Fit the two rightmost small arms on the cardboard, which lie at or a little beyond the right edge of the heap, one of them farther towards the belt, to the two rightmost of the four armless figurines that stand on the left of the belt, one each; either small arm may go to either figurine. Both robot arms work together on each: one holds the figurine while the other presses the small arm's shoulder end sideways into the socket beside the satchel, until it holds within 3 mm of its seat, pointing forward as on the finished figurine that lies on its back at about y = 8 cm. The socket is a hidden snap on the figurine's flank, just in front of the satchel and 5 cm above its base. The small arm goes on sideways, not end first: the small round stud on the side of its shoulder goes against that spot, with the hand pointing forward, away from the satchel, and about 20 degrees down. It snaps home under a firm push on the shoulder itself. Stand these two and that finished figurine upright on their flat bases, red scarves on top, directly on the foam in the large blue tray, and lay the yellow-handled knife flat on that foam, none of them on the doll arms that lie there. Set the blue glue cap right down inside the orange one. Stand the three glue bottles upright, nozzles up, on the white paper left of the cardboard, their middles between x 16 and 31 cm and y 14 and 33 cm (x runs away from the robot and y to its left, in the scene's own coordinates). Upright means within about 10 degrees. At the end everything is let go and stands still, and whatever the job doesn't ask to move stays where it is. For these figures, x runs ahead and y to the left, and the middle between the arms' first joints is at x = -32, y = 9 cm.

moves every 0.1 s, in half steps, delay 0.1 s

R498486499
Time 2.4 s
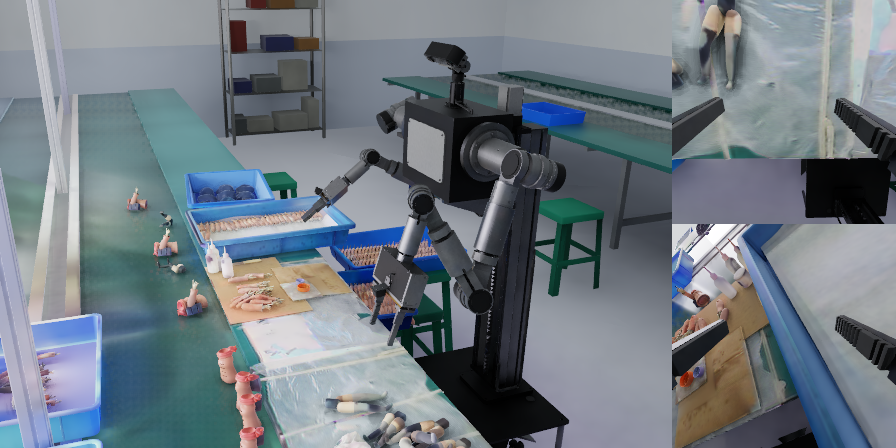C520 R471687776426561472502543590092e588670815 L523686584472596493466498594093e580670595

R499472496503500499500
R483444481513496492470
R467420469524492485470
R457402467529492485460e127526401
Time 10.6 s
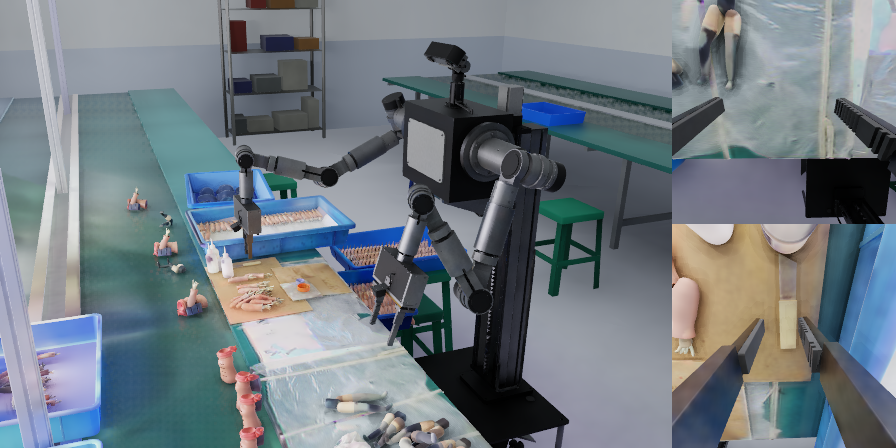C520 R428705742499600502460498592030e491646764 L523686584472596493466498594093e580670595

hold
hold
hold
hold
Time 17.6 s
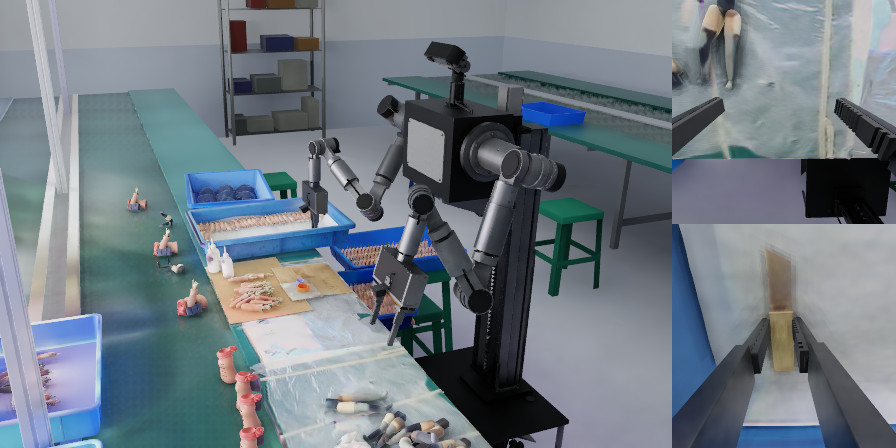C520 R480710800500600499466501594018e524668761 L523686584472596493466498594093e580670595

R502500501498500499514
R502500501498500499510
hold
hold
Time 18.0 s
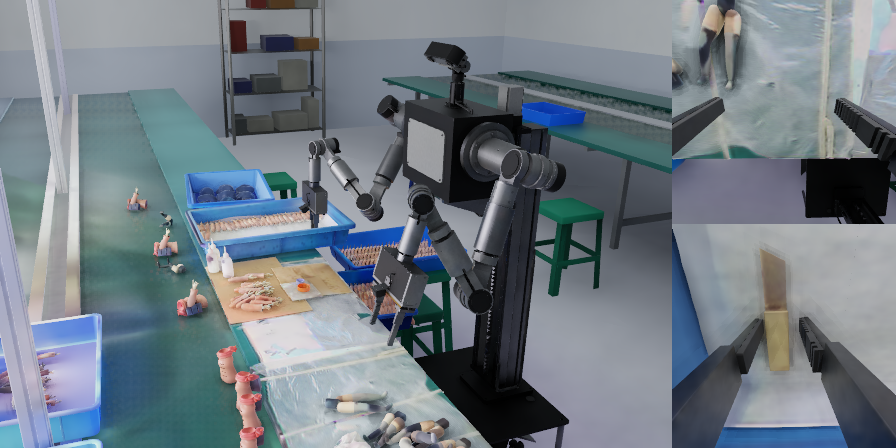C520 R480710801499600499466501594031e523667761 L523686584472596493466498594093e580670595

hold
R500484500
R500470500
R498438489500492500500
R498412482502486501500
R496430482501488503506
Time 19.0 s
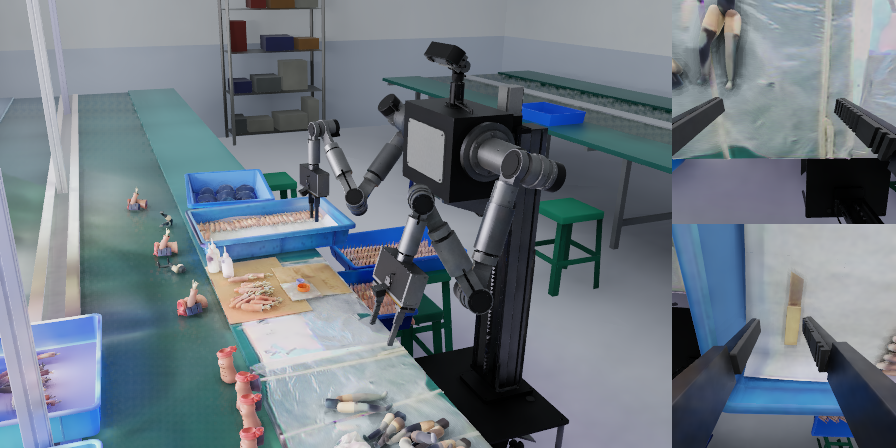C520 R480693795500600499457501590036e514664762 L523686584472596493466498594093e580670595

hold
hold
R491498495500496500500e497498501
R468494476501488503500e497496497
R444492448502476507500e497494490
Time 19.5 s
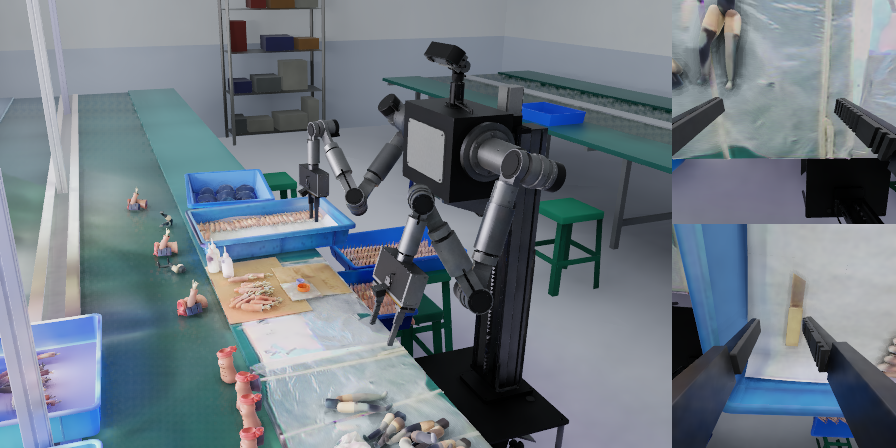C520 R478693794500600499454501589036e514663761 L523686584472596493466498594093e580670595

R424488415500464511500e499492485
R416484385500456513500e498488482
R420484356500452511500e497486480
R435488332499448508500e497486478
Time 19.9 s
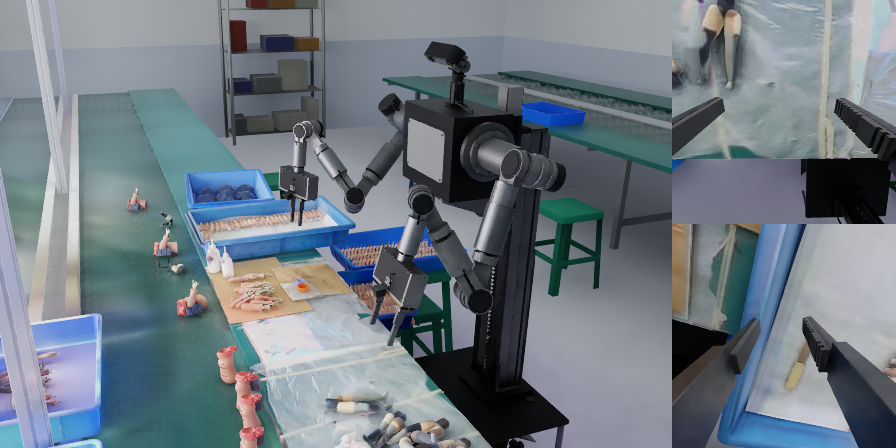C520 R462690774493600499432496573036e514661758 L523686584472596493466498594093e580670595

R460494317500448506500e497486478
R488502315501450503500e499486478
R515514323501452498500e499486480
R537524343502458494500e498488482
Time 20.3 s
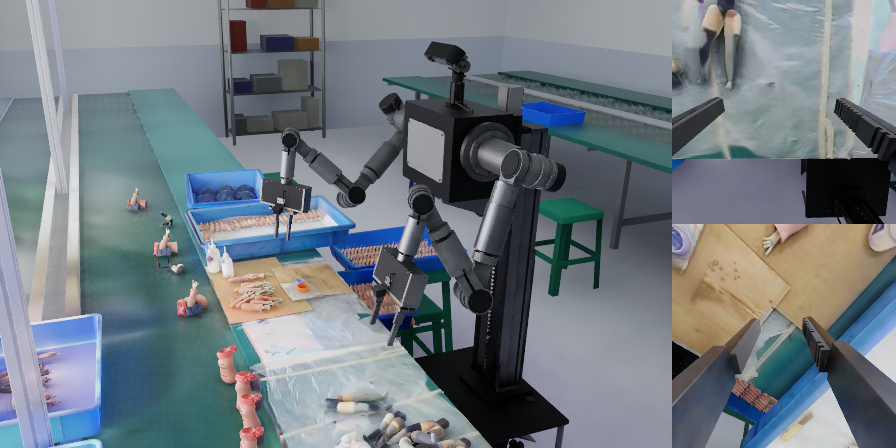C520 R456690736491599496410494544036e513658753 L523686584472596493466498594093e580670595

R554532369505466491500e500488483
R558534398507474492500e499490485
R554534426507480492500e500492489
R543528452507486492500e498494493
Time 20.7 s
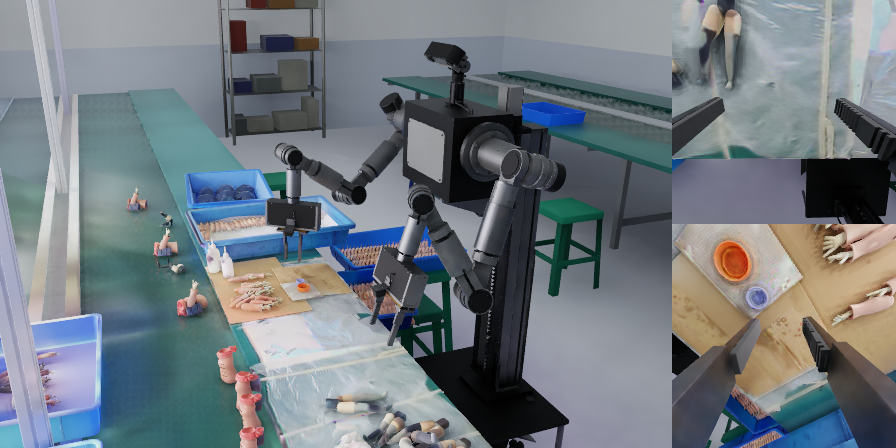C520 R466697710498600498402498522036e513656750 L523686584472596493466498594093e580670595

R526516475504494495500e498496495
R507506492e501500498
R501502498
hold
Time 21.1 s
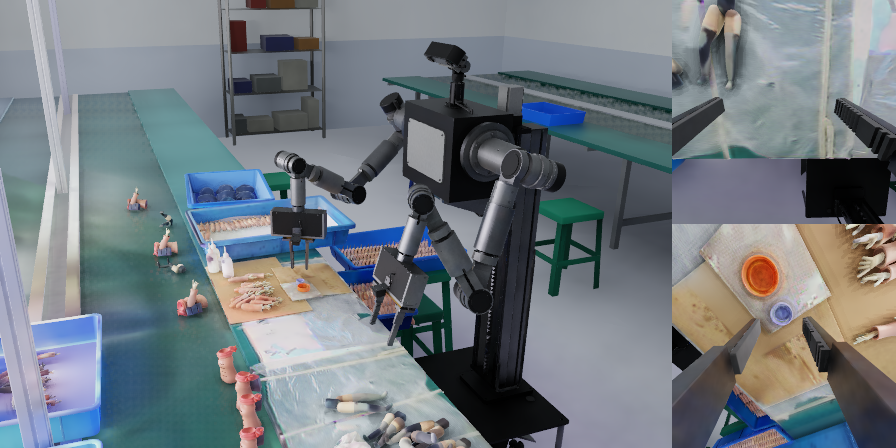C520 R471700706500600500402500518036e513655749 L523686584472596493466498594093e580670595

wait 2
R500504500
R502508501
R502516501
R501524503
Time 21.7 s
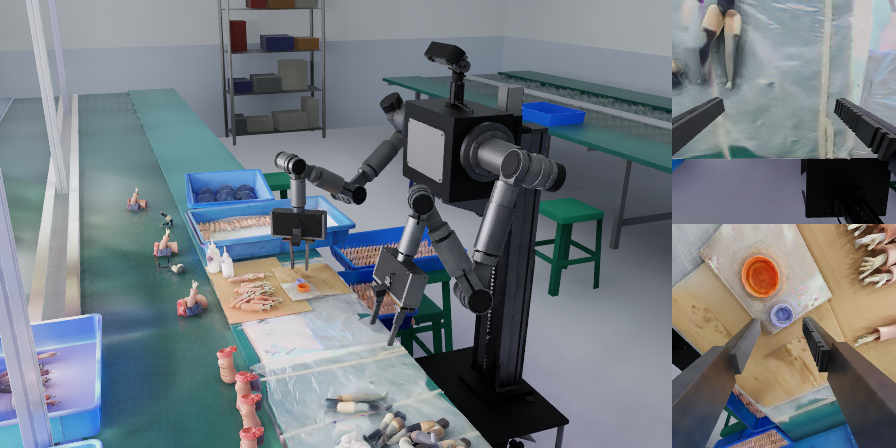C520 R471701705500600500402500518036e513656749 L523686584472596493466498594093e580670595

R501526503
R502526501
R500526500
R500526500
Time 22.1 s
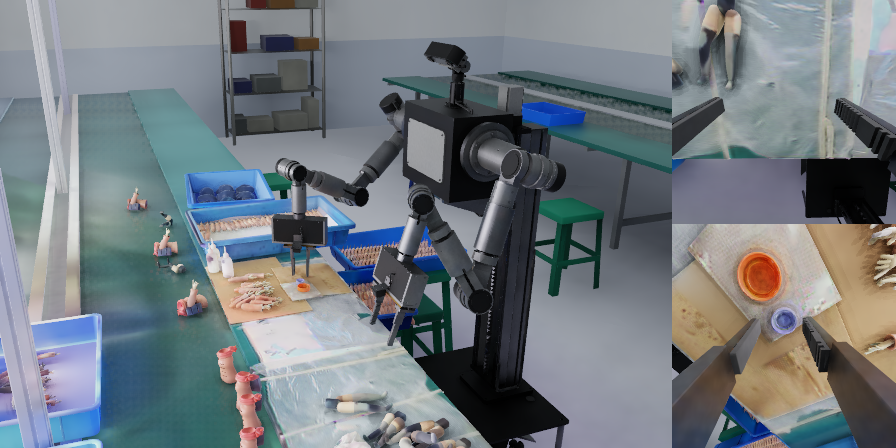C520 R471706705500600500402500517036e515657750 L523686584472596493466498594093e580670595

R499526502
R502524501
R502516501
R500510500
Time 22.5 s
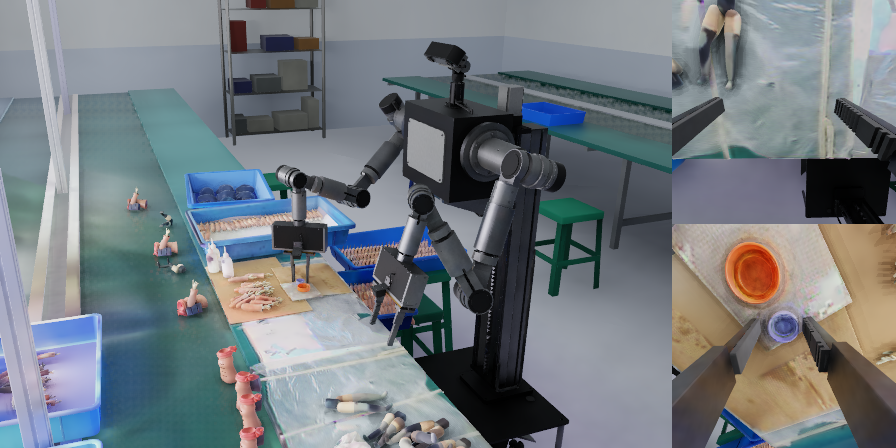C520 R471711705500600500402500517036e516659751 L523686584472596493466498594093e580670595

R500504500500498500464
R500500500500498500464
R500500500500500500474
R500500500500500500476
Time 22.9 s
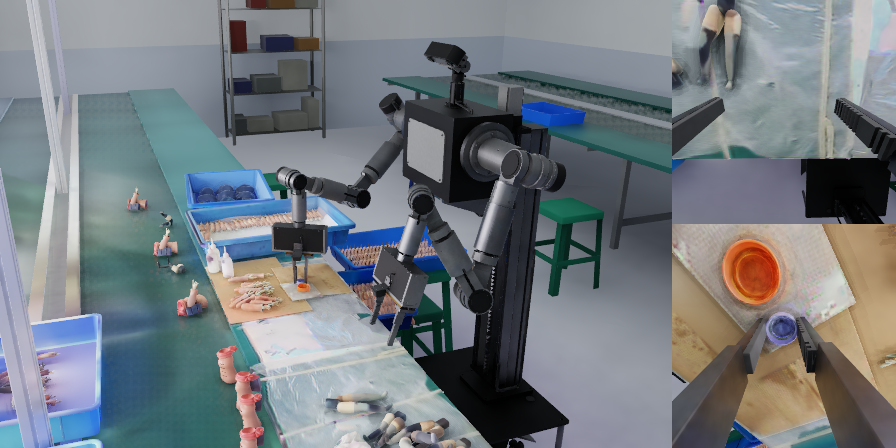C520 R471712705500600500401500517025e516659751 L523686584472596493466498594093e580670595

R500500500500500500476
R500500500500500500476
R500494500
R500486500
R505474487
R508466471
R511464457
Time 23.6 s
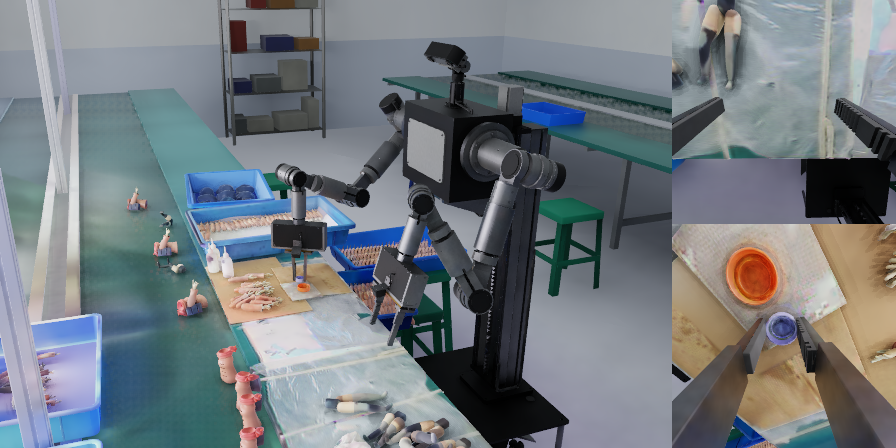C520 R471708704500600500401500517025e516658750 L523686584472596493466498594093e580670595

R513466452
R509474463
R506482477
R504492489
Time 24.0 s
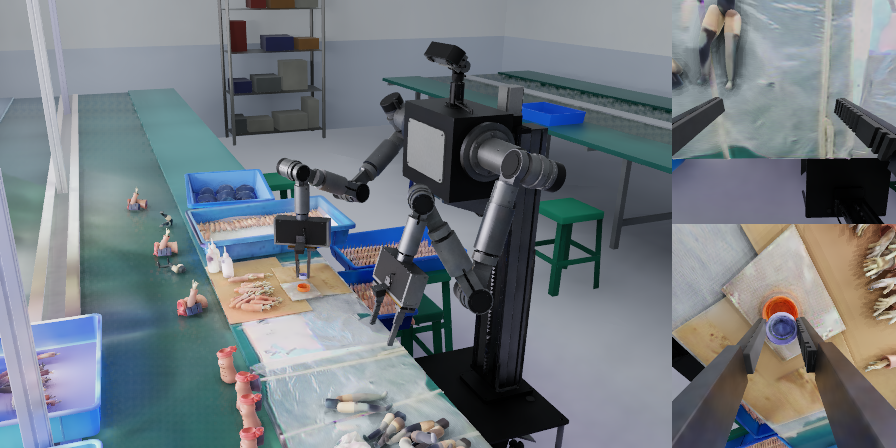C520 R474702695500600500401500516025e515652744 L523686584472596493466498594093e580670595

R501498496
hold
hold
R498502499
R500506500
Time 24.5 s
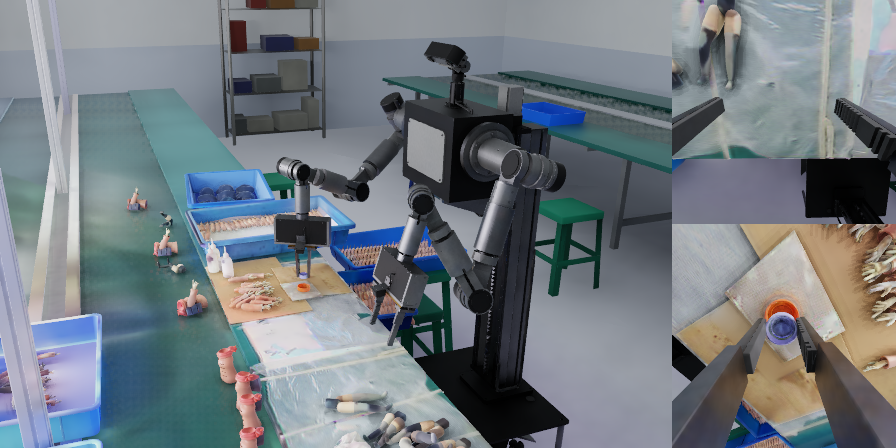C520 R474702695500600500401500517025e515651744 L523686584472596493466498594093e580670595

R500512500
R500518500
R500522500
R501522498
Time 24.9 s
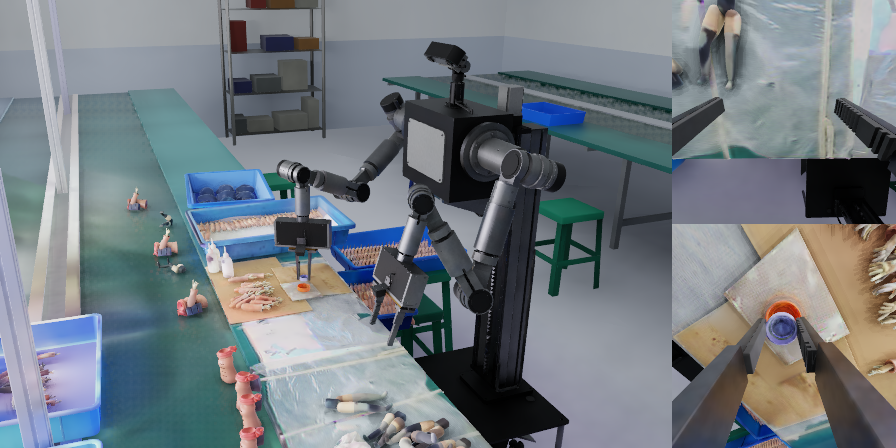C520 R474704694501600500401501517025e515652744 L523686584472596493466498594093e580670595

R501514498
R498510499
R498512499
R500514500
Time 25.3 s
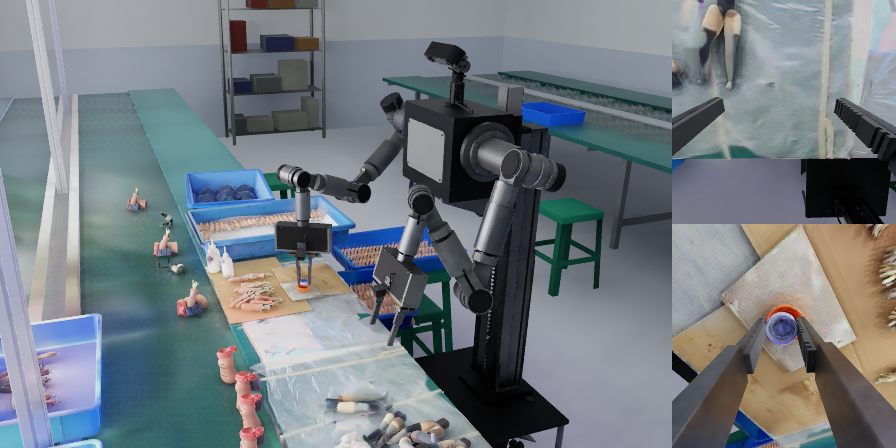C520 R475707694501600500401501516025e516653744 L523686584472596493466498594093e580670595

R500512500
R500508500
R500506500
R500502500500500500514
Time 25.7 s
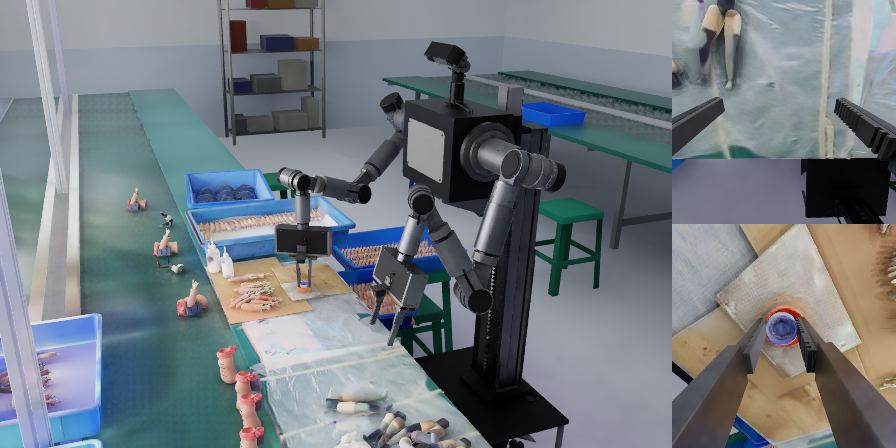C520 R475709694501600500401501516025e517653744 L523686584472596493466498594093e580670595

R500500500500500500514
R500500500500500500511
hold
hold
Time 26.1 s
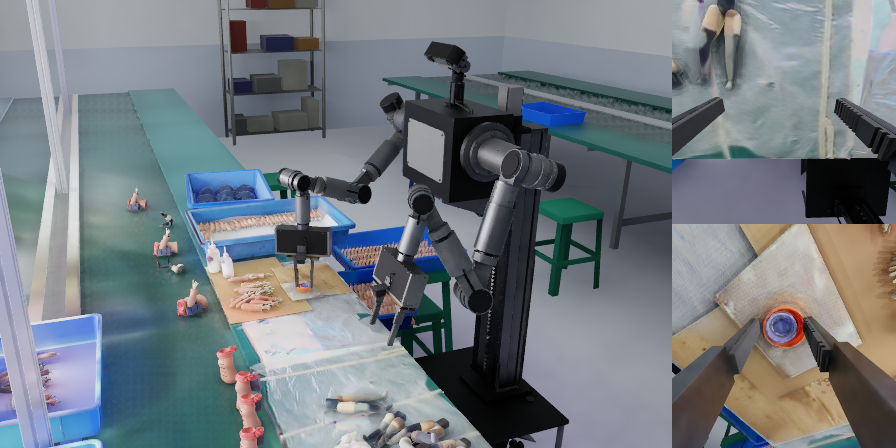C520 R475709694501600500401501516038e517653744 L523686584472596493466498594093e580670595

hold
R500488500
R500476500
R501470498500500500493
R500470500500500500493
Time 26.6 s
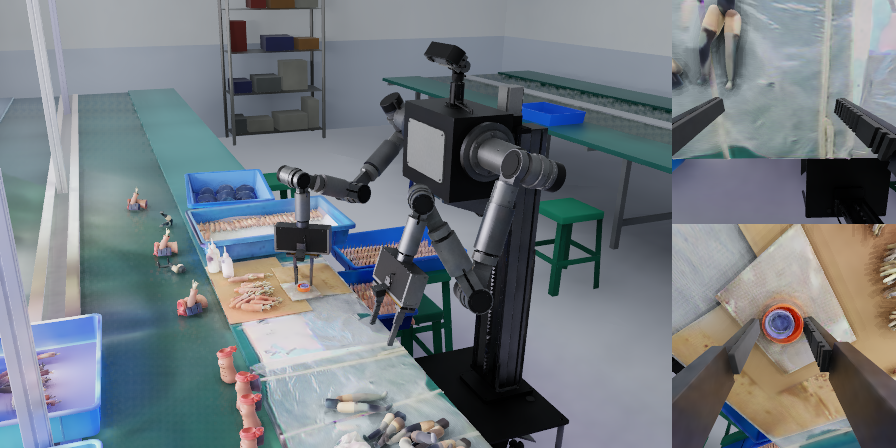C520 R474707694500600500401500517037e516653744 L523686584472596493466498594093e580670595

R500482500
R500496500
hold
hold
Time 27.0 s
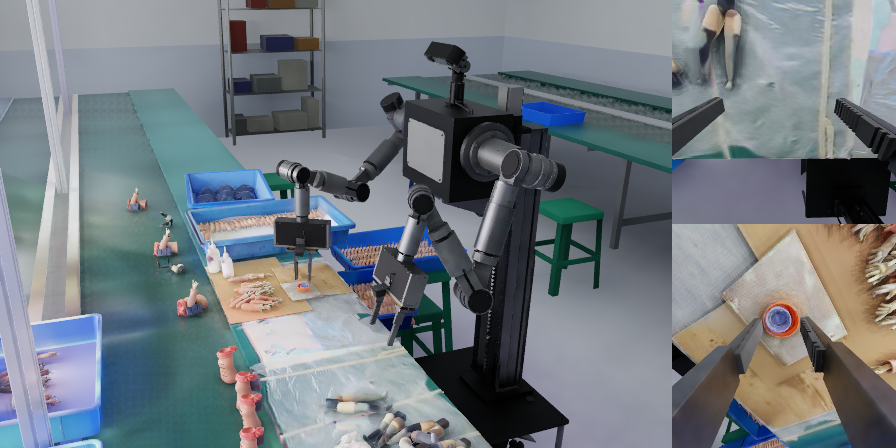C520 R474704694500600500401500517033e515652744 L523686584472596493466498594093e580670595

L494500500500502500500e498500499
L478502501500508500500e494496498
L458504504501516503500e489492496
L438508507502522505500e484490496
L420510509502526505500e479486494
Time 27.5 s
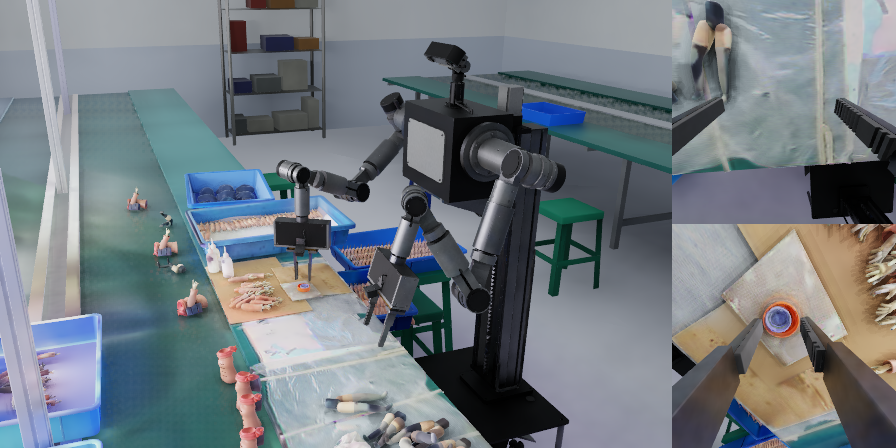C520 R474704694500600500401500517033e515652744 L517687584471596495475497597093e578669594

L407510511504532508500e473480492
L398510512505536510500e471478492
L393512514506536513500e467474490
L388512515505534515500e467472490
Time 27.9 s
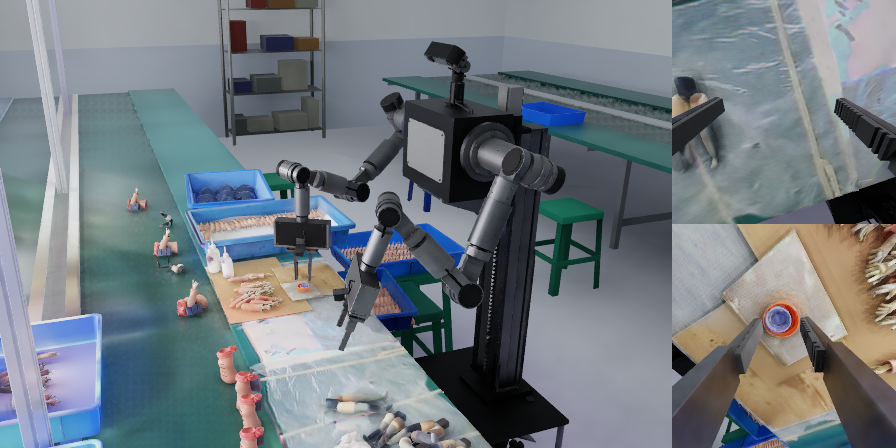C520 R474704694500600500401500517033e515652744 L498690586466594506500494600093e572665592

L385512514507534517500e465470490
L387510512508532520500e465468492
L390506509507528522500e467466492
L396504505506524524500e467466490
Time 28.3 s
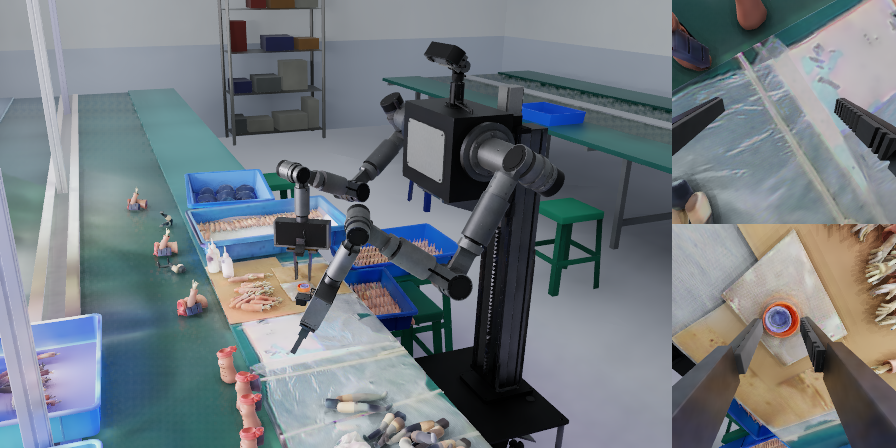C520 R474704694500600500401500517033e515652744 L474693589457588520526491596093e565658591

L402502501506520524500e471466492
L410500495504514523500e473466492
L421496490503510522500e475470493
L433498486501508520500e479472494
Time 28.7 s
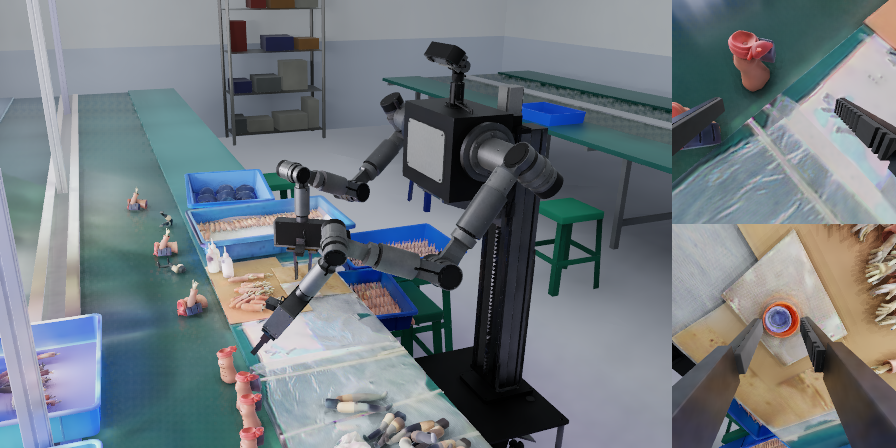C520 R474704694500600500401500517033e515652744 L454694589446579529540494591093e559652589

L443498486502504518500e482476496
L456496486501502515500e488482498
L470498489498502510500e490486498
L483498494e494492498
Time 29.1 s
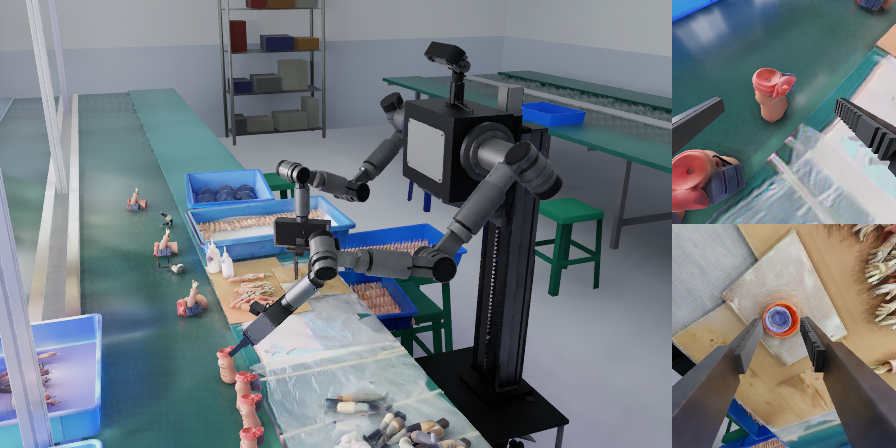C520 R474704694500600500401500517033e515652744 L444694586438572532544498590093e556647588

L494498498e498498499
hold
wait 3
R496500501500504500500e500500500
R488500504499514504500e499502504
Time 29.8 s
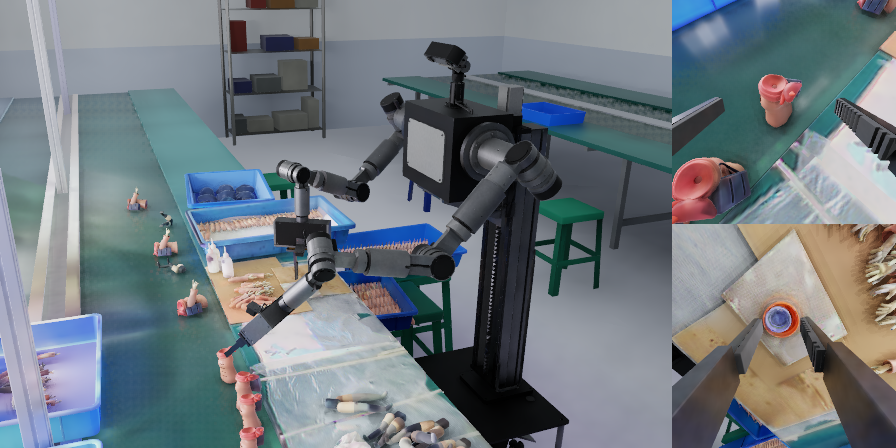C520 R474704694500600500402500517033e515652744 L442694585437571532544499590093e555646588

R478498509497526508500e501508509
R467500514495536509500e500510511
R456500520494546511500e502514513
R450498527491554512500e501514515
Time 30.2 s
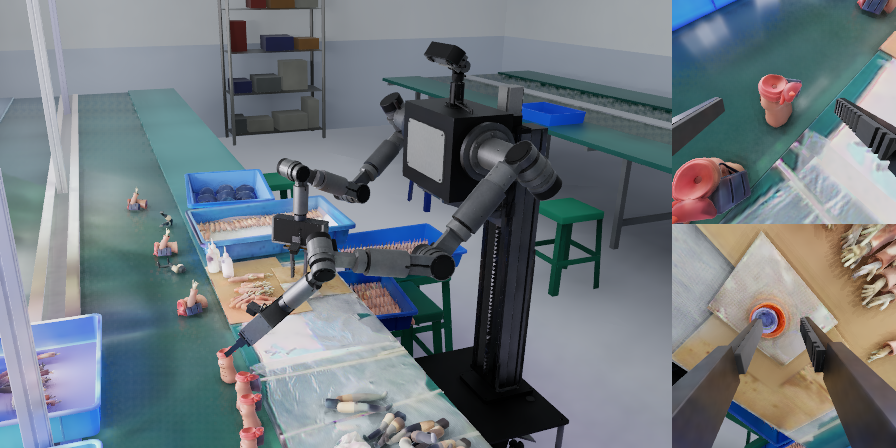C520 R469703696495600498408496538033e516653745 L442694585437571532544499590093e555646588

R446496532491558514500e502518518
R444496537491562514500e502518518
R444494544488564515500e503518520
R445494546486564514500e505520521
